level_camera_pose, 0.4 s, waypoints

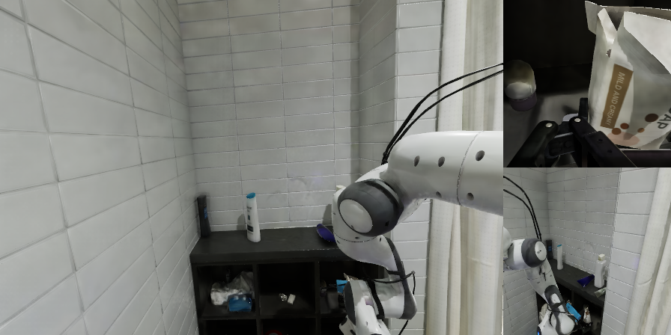R 381 664 759, 26 33 91, 96 -2 -27, 65. Camera 740, -1 13 99, 100 7 0
R595666440526533591596498473065

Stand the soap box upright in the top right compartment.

R595673452523535591597500475064
